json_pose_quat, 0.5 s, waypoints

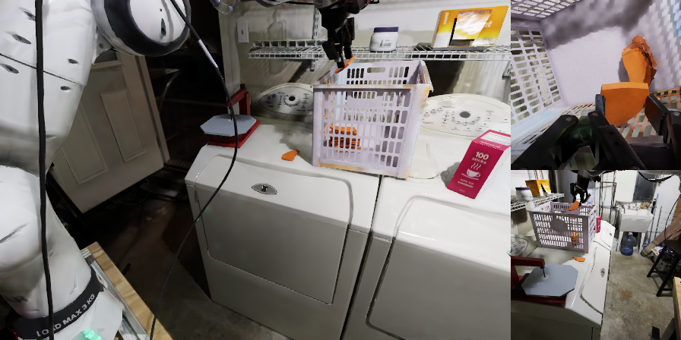R 822 -113 329, 42 -16 -90, -91 1 -42, 44. Camera 44 -455 449, 62 58 -52, 67 -75 -4
{"arm": {"position": [0.822, -0.113, 0.329], "rotation": [0.098, -0.673, 0.704, -0.207], "gripper": 0.044}}

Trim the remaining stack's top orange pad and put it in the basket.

{"arm": {"position": [0.866, -0.127, 0.202], "rotation": [0.054, -0.807, 0.555, -0.194], "gripper": 0.005}}
